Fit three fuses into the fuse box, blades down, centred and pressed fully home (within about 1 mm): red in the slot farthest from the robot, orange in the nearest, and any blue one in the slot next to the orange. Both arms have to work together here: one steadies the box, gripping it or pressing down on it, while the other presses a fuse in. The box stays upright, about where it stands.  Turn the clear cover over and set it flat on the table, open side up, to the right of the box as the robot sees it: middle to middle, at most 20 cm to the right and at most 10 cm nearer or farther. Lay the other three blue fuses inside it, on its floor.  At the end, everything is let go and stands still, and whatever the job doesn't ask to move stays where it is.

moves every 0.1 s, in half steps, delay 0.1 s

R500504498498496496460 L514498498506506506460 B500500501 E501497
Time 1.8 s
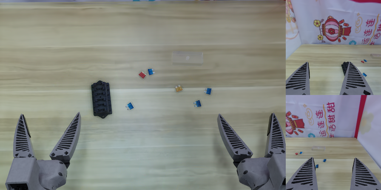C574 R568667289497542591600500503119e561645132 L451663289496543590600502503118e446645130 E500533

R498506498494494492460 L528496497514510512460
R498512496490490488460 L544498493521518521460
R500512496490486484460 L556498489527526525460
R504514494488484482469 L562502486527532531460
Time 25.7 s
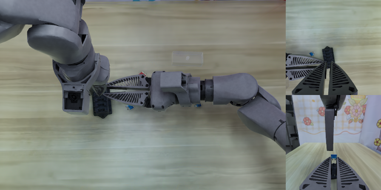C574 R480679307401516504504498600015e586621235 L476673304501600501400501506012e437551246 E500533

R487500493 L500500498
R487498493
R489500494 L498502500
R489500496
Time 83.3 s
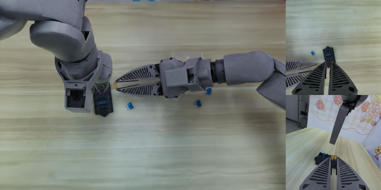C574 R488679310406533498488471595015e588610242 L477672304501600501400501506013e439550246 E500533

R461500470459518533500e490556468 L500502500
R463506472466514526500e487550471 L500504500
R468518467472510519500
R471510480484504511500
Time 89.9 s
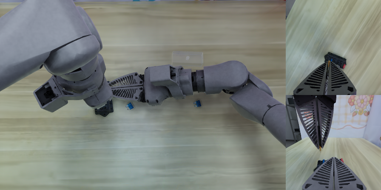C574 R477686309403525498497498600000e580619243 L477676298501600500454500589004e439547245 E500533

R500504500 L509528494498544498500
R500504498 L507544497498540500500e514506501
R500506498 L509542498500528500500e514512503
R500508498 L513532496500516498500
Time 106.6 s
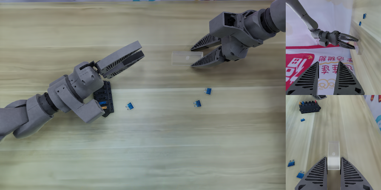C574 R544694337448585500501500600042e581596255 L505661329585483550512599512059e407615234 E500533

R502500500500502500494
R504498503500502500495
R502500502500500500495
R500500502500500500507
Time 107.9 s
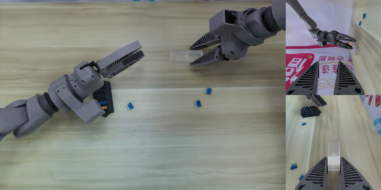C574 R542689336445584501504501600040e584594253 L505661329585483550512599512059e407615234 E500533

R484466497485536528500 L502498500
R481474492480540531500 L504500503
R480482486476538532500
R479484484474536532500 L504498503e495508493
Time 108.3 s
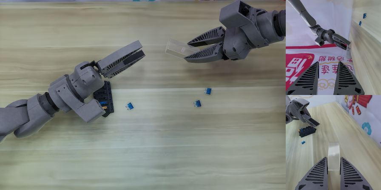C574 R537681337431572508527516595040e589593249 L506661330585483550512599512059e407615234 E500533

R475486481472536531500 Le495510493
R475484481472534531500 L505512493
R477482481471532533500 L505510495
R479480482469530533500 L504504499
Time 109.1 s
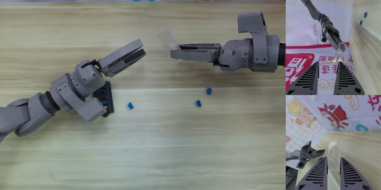C574 R527669332410537523544568559040e596597239 L506660330585483550512598512059e408616234 E500533

R479478480465524536500 L504500501
R476478479465520536500 L504500503
R470480478465518536500
R468484477467514532500 Le499508496
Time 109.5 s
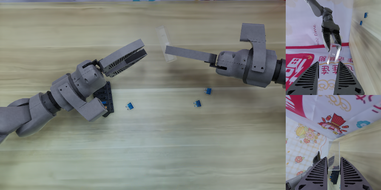C574 R522663330407519532530589533040e598599235 L507661330585483550512598512059e408616234 E500533

R468490476470510529500 L502500502e497508493
R475494481475508522500 L505508497
R481500482483504515500e500518488
R492504488490502508500e500516492 L499496504
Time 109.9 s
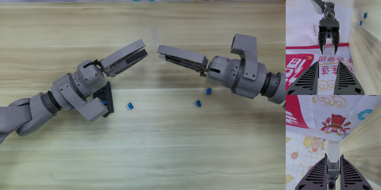C574 R516659328407508537514598515040e599601233 L507661330585483550512599512059e408617233 E500533

R500514488493500503500
R501508494
R500504498
R498504498
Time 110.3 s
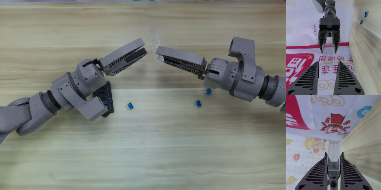C574 R515659326407507537512599512040e599603232 L507660331585483550512598512059e408617233 E500533

R498504498
R500504498
hold
hold
L513498509500500502495
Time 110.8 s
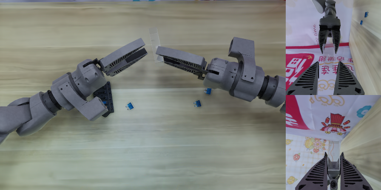C574 R515660326407507537512599511040e599603232 L507660331585483550512598512059e409617233 E500533

L525494517500502502495
L530490524
L532490523
L524492515e527494509
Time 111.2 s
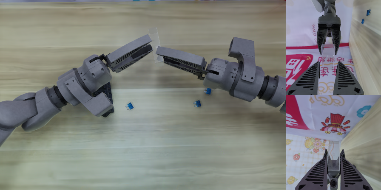C574 R515660326407507537512599511040e599603232 L512660334585484549511599512055e414616236 E500533

L515494509e511498504
L508506502
L502504500
hold
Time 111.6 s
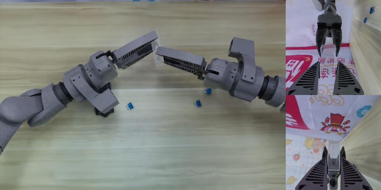C574 R515660326407507537512599511040e599603232 L515659335586484549511599512055e418615237 E500533

hold
hold
L498500502500498500495e487506495
L498500502500498500495e487506495
L496504501500500500494
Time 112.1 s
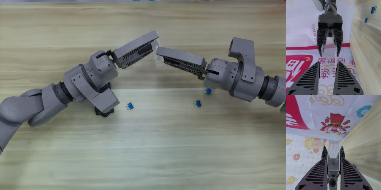C574 R515660326407507537512599511040e599603232 L515658335586484549512599512052e418616237 E500533

L498502502500500500494
L504498501500500500494e491504496
L502498500500500500494e487506495
L501506496498500500494
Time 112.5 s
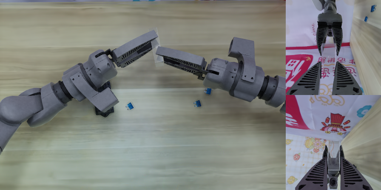C574 R515660326407506537511599511040e599603232 L514658336585484550511599513043e418616237 E500533

L502502498498500500494
L500500500500500500494
L500500500500500500494
L500500500500500500495
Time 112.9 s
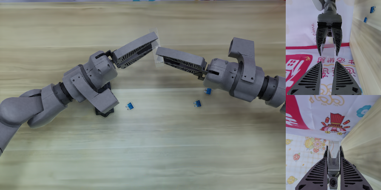C574 R515660326407507537512599511040e599603232 L515659335585484550511599512040e417616236 E500533

L500500500500500500507
hold
hold
hold
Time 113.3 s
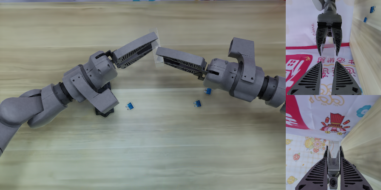C574 R515660326407507537512599511040e599603232 L515659335585484550511599512040e417617236 E500533

hold
R500500500500500500514
R500500500500500500512
R500498500500500500507
R498498500
hold
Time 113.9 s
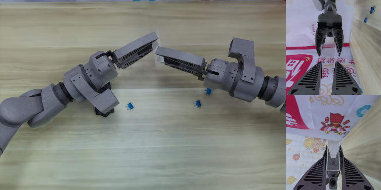C574 R515660326407507537512599511050e599603232 L515659335585484550511599512040e417617236 E500533

hold
R511498498
R519498496
R534504490
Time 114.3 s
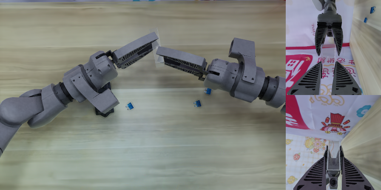C574 R516660326407506537511599511050e599603232 L515659335585484550511599512040e417617236 E500533

R543508488501500496500
R542524492507492475500 L494502499
R537532497515484456500 L490504498
R533522510520480451500 L484516499502502513500
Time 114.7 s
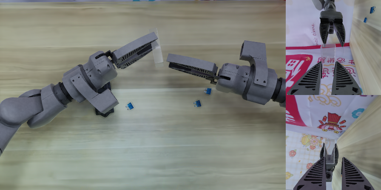C574 R524664323407517533523596515050e600601231 L514659335585484550511599512040e416616236 E500533

R528516514519478453500 L482524501505506525500
R526516513519476453500 L477532506512512541500
R525516509521474455500 L476536510516516552500
R525514507520472457500 L478530510516520554500
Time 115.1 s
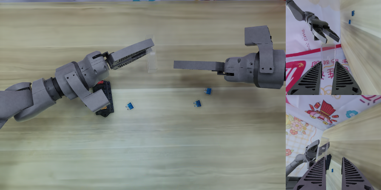C574 R530672323414546522551579533050e601595234 L511667334590502543490598517040e410612237 E500533

R526516505519470455500 L481530502516522554500
R524514503517470454500 L488526498516524552500
R520510500517468456500 L496524491516524552500
R523512494516466458500e492486519 L505516487516526552500e504438523
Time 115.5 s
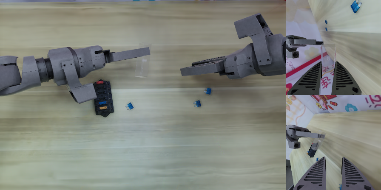C574 R537677322430571512564554554050e600589238 L508676333589533531458585531040e409600242 E500533

R524516490514464458500e491490517 L508512481516528552500
R528526481510464457500 L514508478517530550500
R528524481510464457500 L521502476519532548500
R528518483510462457500 L525500474521534549500
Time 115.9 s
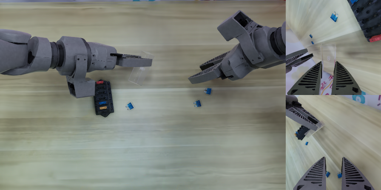C574 R544682320453588504561528574050e598587241 L509681328576562519438561550040e412588246 E500533

R528516483510462459500 L530498471521534549500
R526516481508460461500 L535502466522534547500
R527516477506460458500 L540506459522536545500
R518516481502468466500 L542516453522536545500
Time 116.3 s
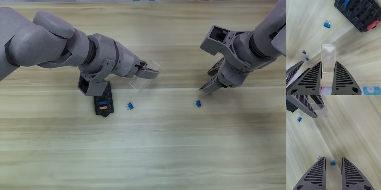C574 R552688315482598501543507590050e596584244 L513684322555582515437529572040e424577249 E500533

R511516486501476476500 L544520449522536545500
R507518493500488488500 L537526454516530536500
R502518498 L532526461512522525500
R504512501 L518524479506510513500
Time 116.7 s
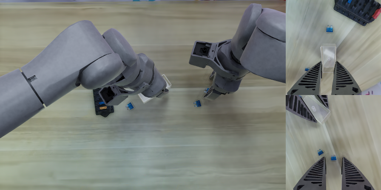C574 R554691312496600500531501595050e594583247 L519690313533593516450503586040e439572249 E500533

R502506498 L510522488
L501516496
L500508498
hold
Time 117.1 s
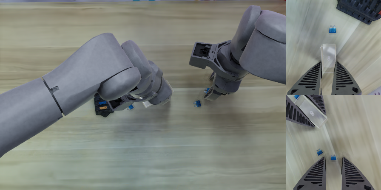C574 R554692312497600500531501595050e594583247 L520693311530594517452500588039e443573248 E500533

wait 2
L502504502
L500506502
L500506500
L500506500
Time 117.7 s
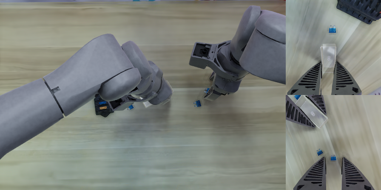C574 R554692312496600500531501595050e594584247 L521694311530594517452500588039e443574248 E500533

L500506500
L500506500
L500506500
L502506500
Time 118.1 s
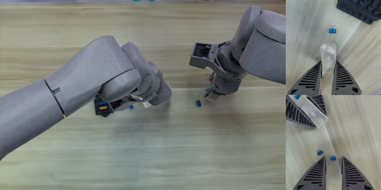C574 R554692312496600500531501595050e594584247 L520695311530594517452499588039e444574248 E500533

L502506500
L500506498
L500500500
hold
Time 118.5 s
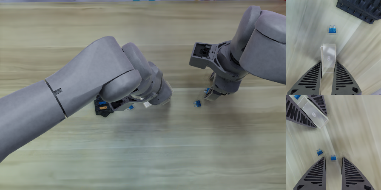C574 R554692312496600500531501595050e594584247 L521695311530594517452500588039e444575248 E500533

L500498500
hold
L498500500500500500514
L498500500500500500512
L498500500500500500508
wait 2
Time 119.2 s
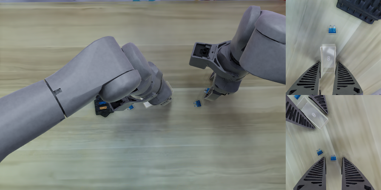C574 R554692312496600500531501595050e594584247 L521695311530594517452499588050e443574248 E500533

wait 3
L498484500
L496470499
L475456524500492492500
L458450547499484485500
L429456582501472474500
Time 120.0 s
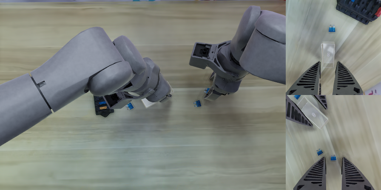C574 R554692312496600500531501595050e594584247 L519688313534593517449502586050e437573249 E500533

L419462603501464464500
L400472607499458461500e381524491
L401470599498458459500e391528483
L420476576501468465500
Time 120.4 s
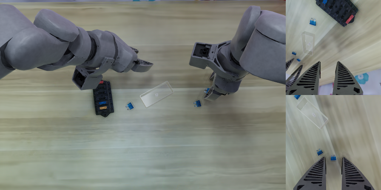C574 R554692312496600500531501595050e594584247 L504679332550582528432517571050e417575249 E500533

L439488551501478476500
L472498521500490488500
L491500506
hold
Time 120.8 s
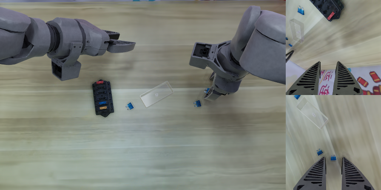C574 R554692312496600500531501595050e594584247 L495676341557574535427527562050e406579246 E500533

hold
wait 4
R498508500500494500495
R496516499500488500495
R496516497500492500494
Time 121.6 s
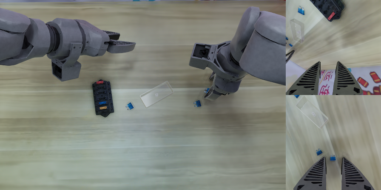C574 R554693313497600500528501596047e594584247 L495676341557574535427527562050e406579246 E500533

R496512497500498500494
R498510500500500500494
R496506499500500500494
R496502499500500502494
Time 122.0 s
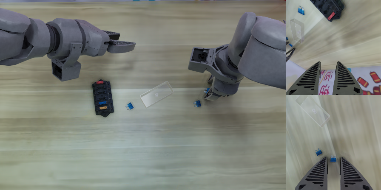C574 R555696312497600501526500597038e594585247 L495676341557574535427527562050e406579246 E500533

R494500499498500502494
R494500499500500502495
R496500499
R496500499
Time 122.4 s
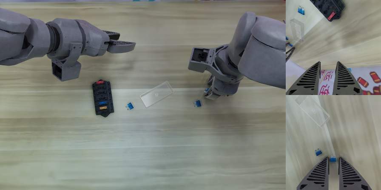C574 R555696312497600501526500597031e594585247 L495676341557574535427527562050e406579246 E500533

R496500499
R496500499
R496500499
R494500499498500500495
R492500500498500500495
R494500501500500500495
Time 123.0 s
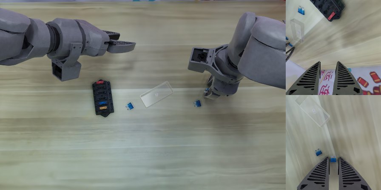C574 R554696312497600500526500597027e594585247 L495676341557574535427527562050e406579246 E500533

R496500499500500500495
R496500499500500502495
R498498502500500500495
R498498500500500500495
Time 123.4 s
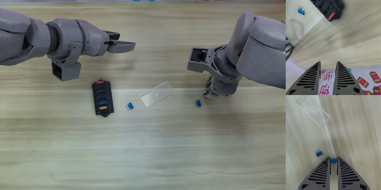C574 R554696312497600500526501597020e593585247 L495676341557574535427527562050e406579246 E500533

R498500500500500500495
R498500500500500500495
R498498500500500500495
R498492500500500500495
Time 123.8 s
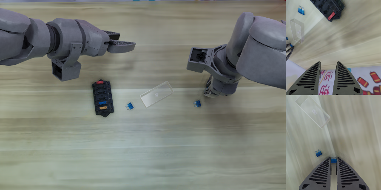C574 R554696312497600500526500597017e593585247 L495676341557574535427527562050e406579246 E500533

R498486500500500500508
R487478504500496502500
R478476506500490500500
R457474510502470500500
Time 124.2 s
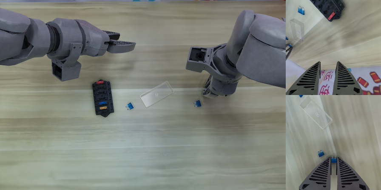C574 R552694312496600499524502597017e593584248 L495676341557574535427527562050e406579246 E500533

R437474508500452502500
R425470510500444502500
R424470512502444500500
R427476508504446501500
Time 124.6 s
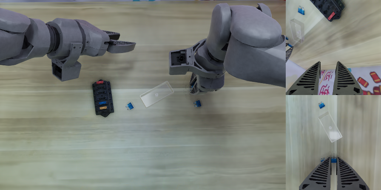C574 R540689312496600497493502600017e590581251 L495676341558574535427527562050e406579246 E500533

R428482504502446500500
R435498500502448498500
R443510499503450496500
R464520497500470498500
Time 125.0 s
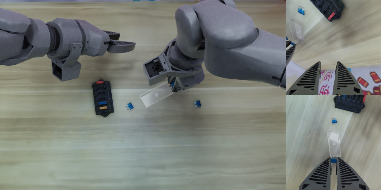C574 R526687313497600498457501590017e585578256 L495676341558574535427527562050e406579246 E500533

R484524497500490500500
R498518500e493492507
R502508500e493488505
R498494508
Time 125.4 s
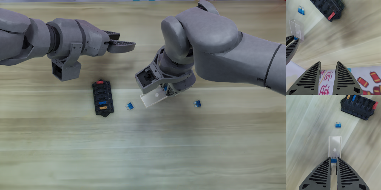C574 R523691311497600497450501586017e582578258 L495676341558574535427527562050e406579246 E500533

R499494506
R499498504
hold
hold
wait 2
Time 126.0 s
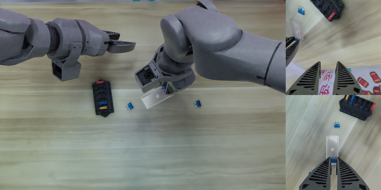C574 R523690312497600498449500586017e582577258 L495676341558574535427527562050e406579246 E500533

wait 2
R505500495
R508498491500502500500
R505498495
hold
